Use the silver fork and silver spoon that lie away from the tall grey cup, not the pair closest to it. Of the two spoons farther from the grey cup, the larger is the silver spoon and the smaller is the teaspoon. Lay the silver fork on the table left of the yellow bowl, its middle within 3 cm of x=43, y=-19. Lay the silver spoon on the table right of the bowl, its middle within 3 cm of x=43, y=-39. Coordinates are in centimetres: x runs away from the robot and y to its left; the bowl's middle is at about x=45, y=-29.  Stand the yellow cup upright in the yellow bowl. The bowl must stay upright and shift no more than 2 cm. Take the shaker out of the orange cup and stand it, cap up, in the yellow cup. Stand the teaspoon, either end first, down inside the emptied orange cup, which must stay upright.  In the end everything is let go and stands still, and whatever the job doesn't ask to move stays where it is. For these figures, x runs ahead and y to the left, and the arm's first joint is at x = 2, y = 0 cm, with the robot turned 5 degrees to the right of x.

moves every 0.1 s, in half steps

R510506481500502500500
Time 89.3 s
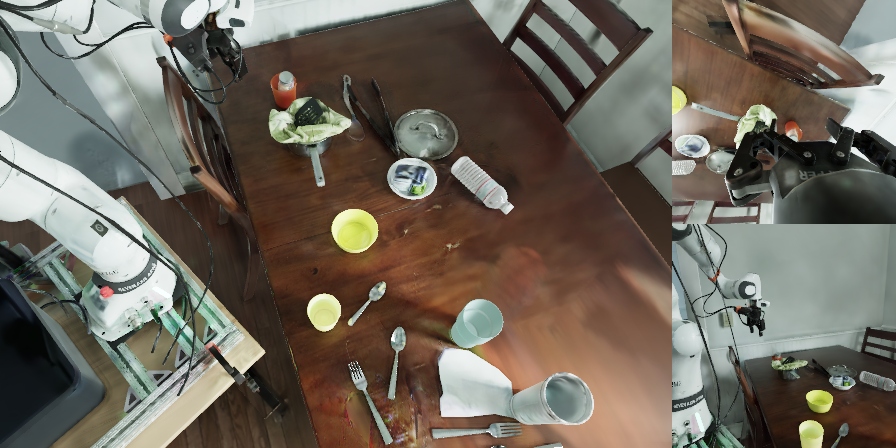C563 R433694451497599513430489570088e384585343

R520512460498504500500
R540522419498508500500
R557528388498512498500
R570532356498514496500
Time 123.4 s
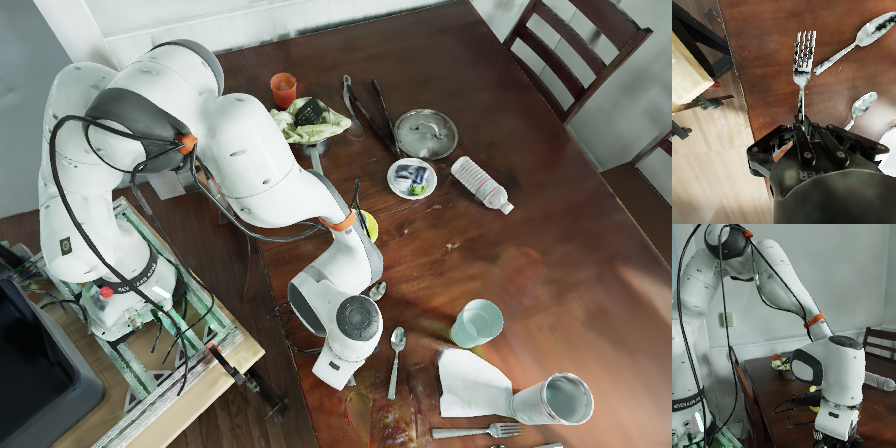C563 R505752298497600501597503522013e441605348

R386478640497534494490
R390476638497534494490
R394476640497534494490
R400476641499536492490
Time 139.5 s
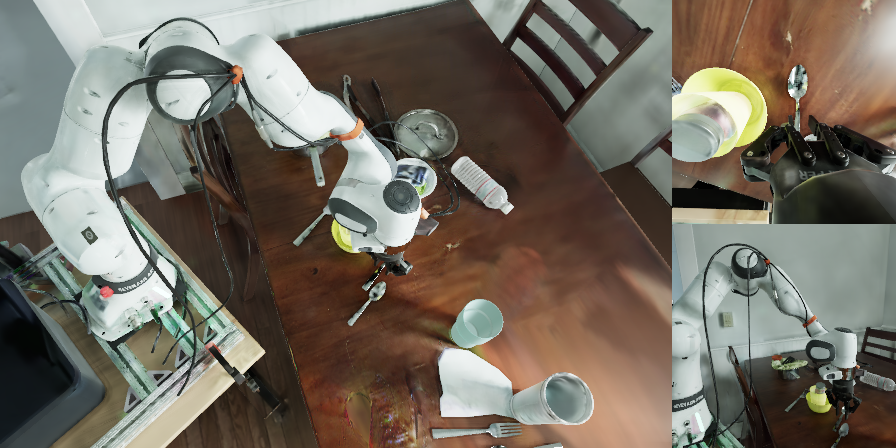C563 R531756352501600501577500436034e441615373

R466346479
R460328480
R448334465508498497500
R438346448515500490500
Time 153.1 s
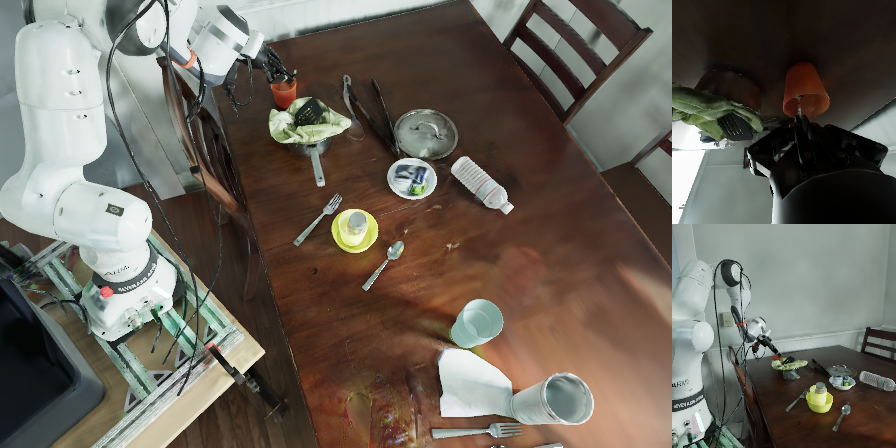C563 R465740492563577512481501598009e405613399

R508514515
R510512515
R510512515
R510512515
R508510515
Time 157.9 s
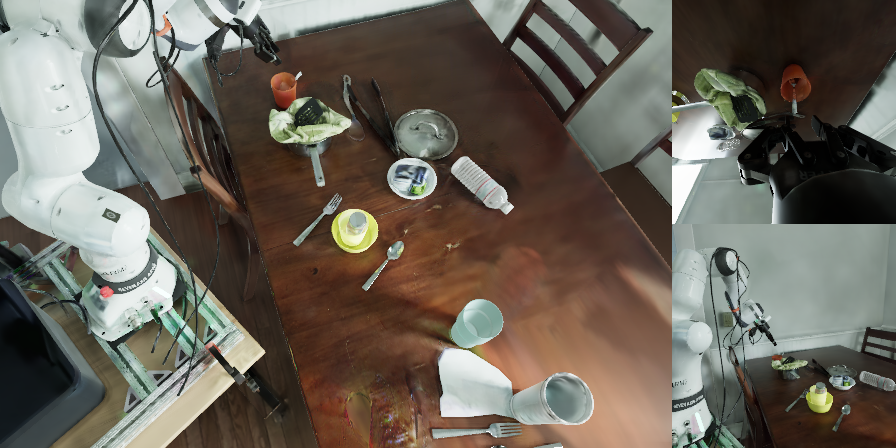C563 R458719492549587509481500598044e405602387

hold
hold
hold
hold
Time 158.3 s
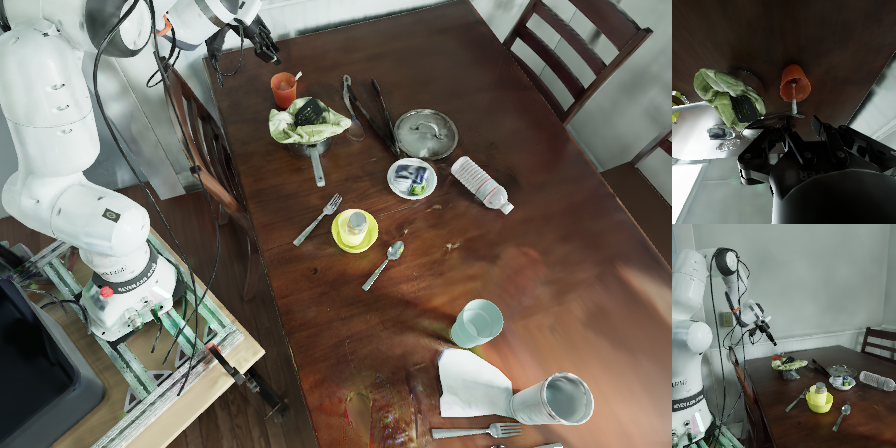C563 R458720492549587509481500598044e405603387

hold
hold
hold
hold
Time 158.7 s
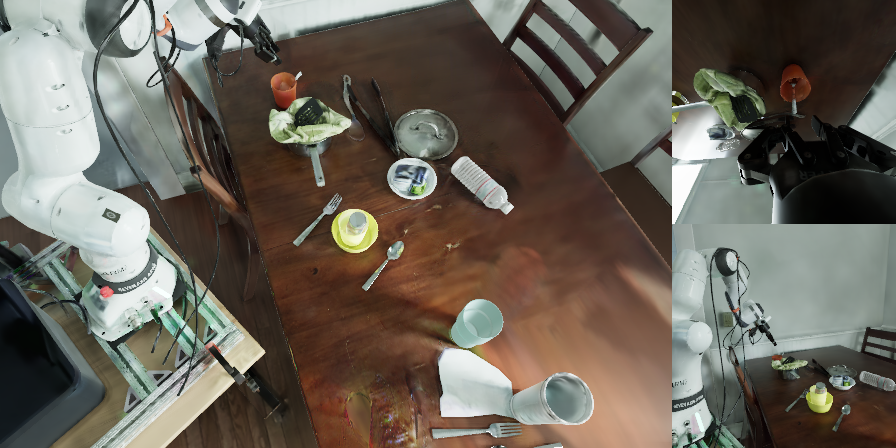C563 R458720492549587509481500598044e405603387

hold
hold
hold
hold
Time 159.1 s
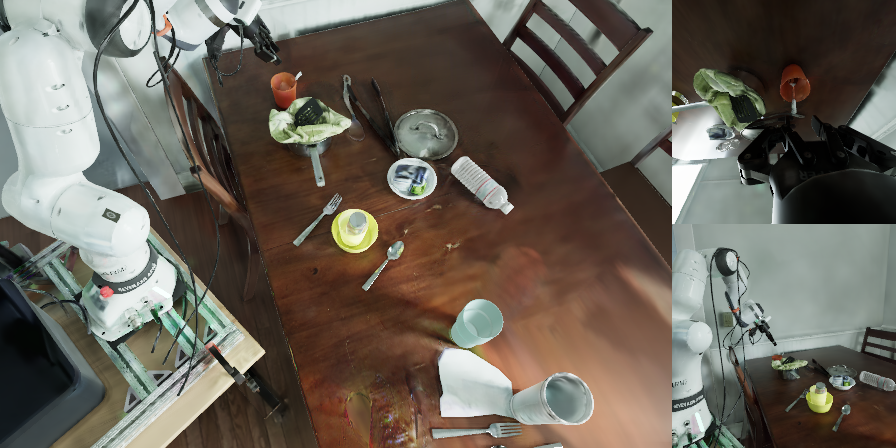C563 R458720493549587509481500598044e405603387

done
